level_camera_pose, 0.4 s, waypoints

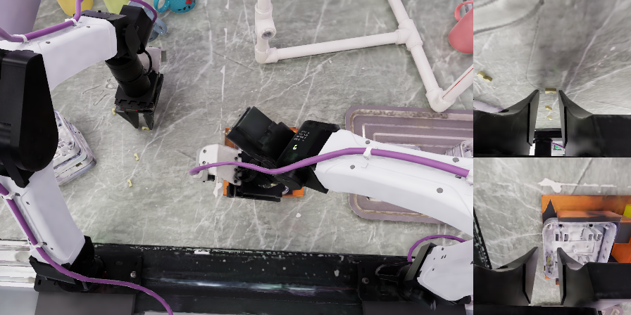R 25 653 173, -40 91 3, 2 -3 100, 30. L -223 686 334, 0 100 -3, 99 0 -14, 30. Camera 706, -2 94 34, 100 2 0
R506663293460591503502497600030 L444672333500600497599500486030

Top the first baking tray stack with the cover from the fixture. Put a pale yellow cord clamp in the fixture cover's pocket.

R509668292462593501502500600030 L445673334499600497599500485030
